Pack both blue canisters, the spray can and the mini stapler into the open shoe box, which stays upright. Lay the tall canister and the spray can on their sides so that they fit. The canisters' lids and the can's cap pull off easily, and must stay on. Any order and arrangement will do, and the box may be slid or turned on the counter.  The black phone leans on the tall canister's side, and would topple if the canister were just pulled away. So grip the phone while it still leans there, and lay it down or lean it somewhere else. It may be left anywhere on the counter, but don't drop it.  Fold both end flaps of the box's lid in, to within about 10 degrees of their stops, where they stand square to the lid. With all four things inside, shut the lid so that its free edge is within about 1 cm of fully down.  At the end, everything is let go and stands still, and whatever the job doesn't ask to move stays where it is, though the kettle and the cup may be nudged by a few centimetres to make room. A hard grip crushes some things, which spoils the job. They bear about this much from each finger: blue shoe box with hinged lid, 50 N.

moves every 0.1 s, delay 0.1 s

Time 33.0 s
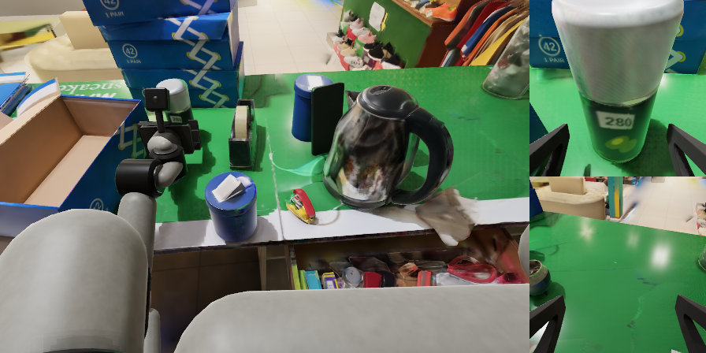C548 R650552353459530586591502542089e616573251 L447596383495528596600500505079e452604257

L498496514
L500495511e510500511
L500495509e512501509
L500497508
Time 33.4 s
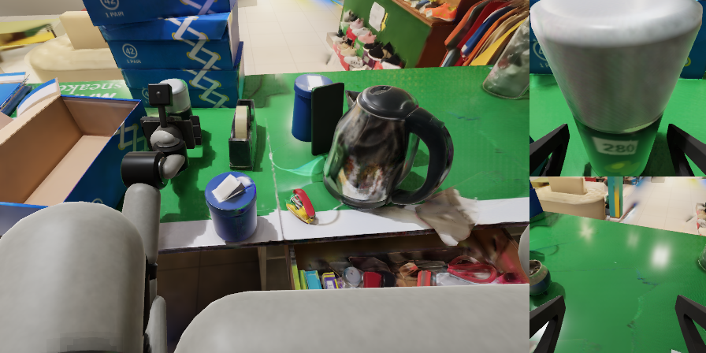C548 R650552353459530586591502542089e616573251 L447596388495527596600500505079e453604261

L498499509
L499498509
L500496508
L500495505501500500494e506499505
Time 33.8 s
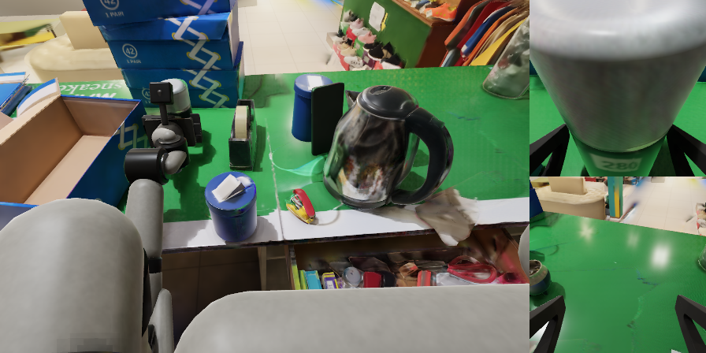C548 R650552353459530586591502542089e616573251 L447597390495528596600500506079e455603263

L500496503501500500494e506500503
L499497502500500500488
L499498501500500500488
L499497501500500500488
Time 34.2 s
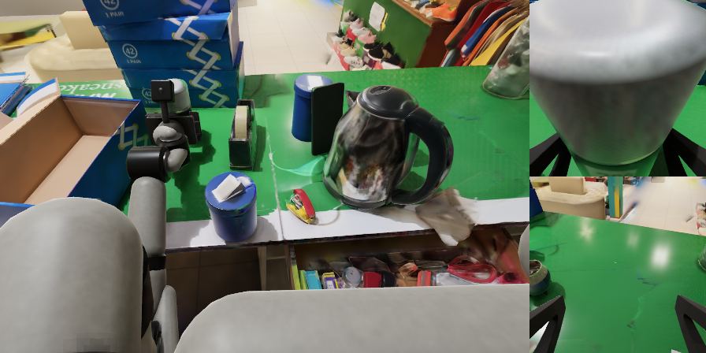C548 R650552353459530586591502542089e616573251 L447596391495528596600500505067e456603264

L499497501501500500488
L499497501500500500494
L500498501500500500494
L499497501501500500494
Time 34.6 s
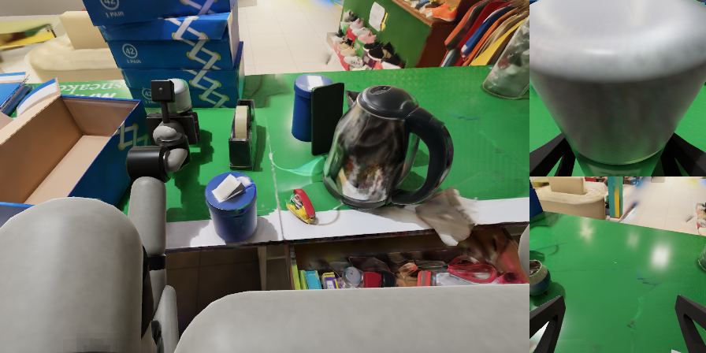C548 R650552353459530586591502542089e616573251 L447596391495528596600500505063e456603264

L499498501501500500504
L499498500
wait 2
L499492500
L499484500
L500470500498503503500
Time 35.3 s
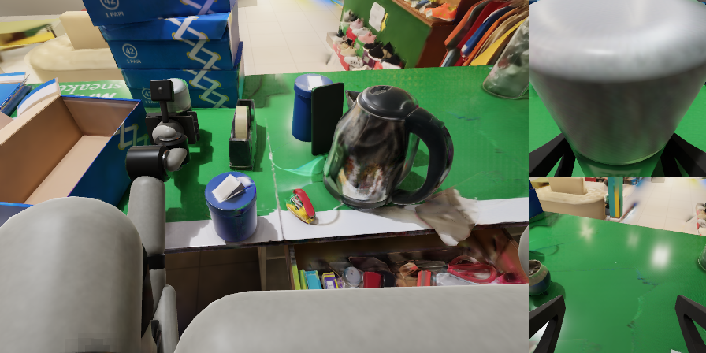C548 R650552353459530586591502542089e616573251 L447596391495529596600500505063e455603265

L501460501497506506500
L501455502495510510500
L501459501493512511500
L500460500493513512500
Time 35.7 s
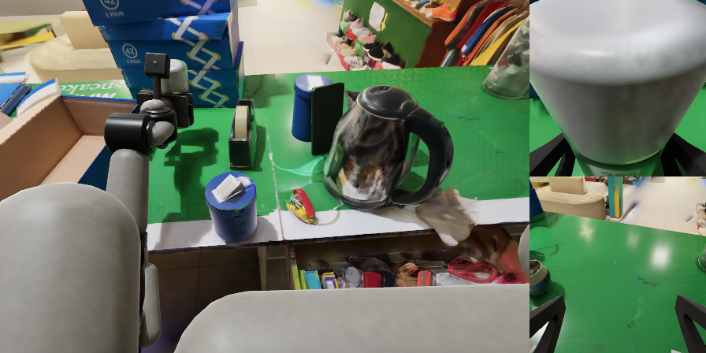C548 R650552353459530586591502542089e616573251 L447582391504538592599509492063e446595272

L500460500493513513500
L498462498492513513500
L495465497492512513500
L491472494491512513500
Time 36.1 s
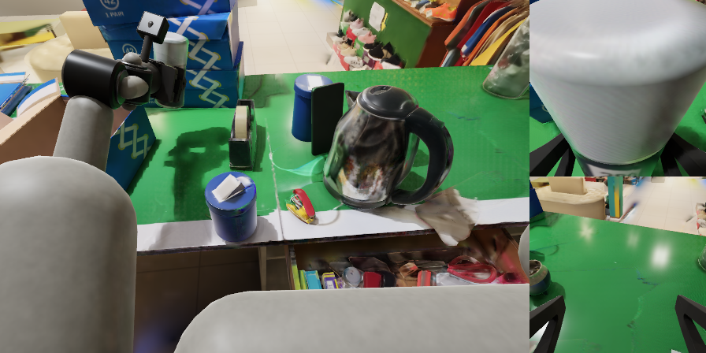C548 R650552353459530586591502542089e616573251 L447569391513548587594522474063e432581277

L488477491491512513500
L484481489491512513500
L480484488491512513500
L477486485491512513500
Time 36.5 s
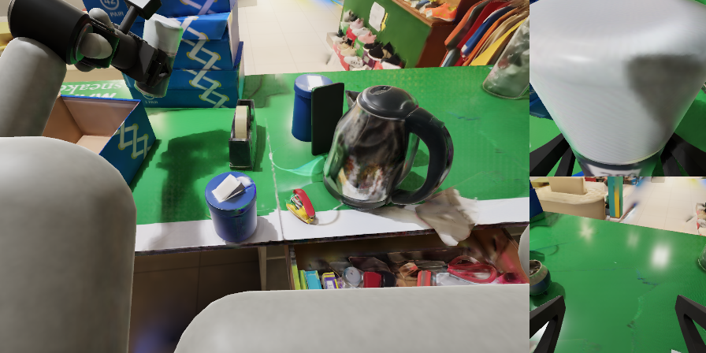C548 R650552353459530586591502542089e616573251 L443561387519562576583531454063e419561275

L474489483491511513500
L472493482491512513500
L471495481491512513500
L470497480491511513500
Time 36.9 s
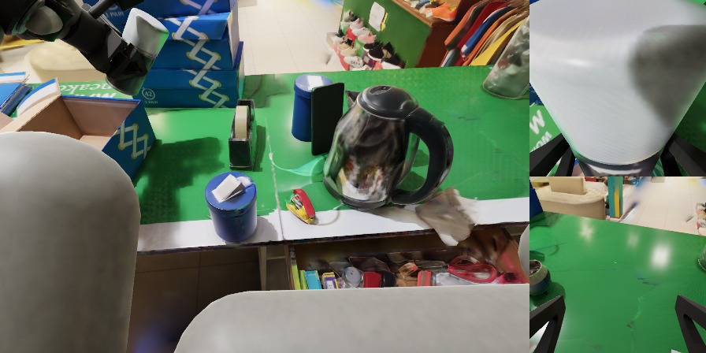C548 R650552353459530586591502542089e616573251 L434557380522574563567536435063e411542268

L469496480491511513500
L468497480490511513500
L468498480490511513500
L468500481491511513500
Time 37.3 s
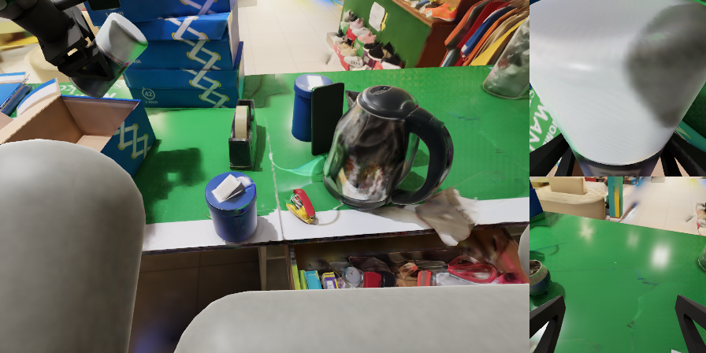C548 R650552353459530586591502542089e616573251 L423555371518585549547536420063e409528260

L469503481491511512500
L470509479490511512500
L468511479489510513500
L469509480490511513500e505484496
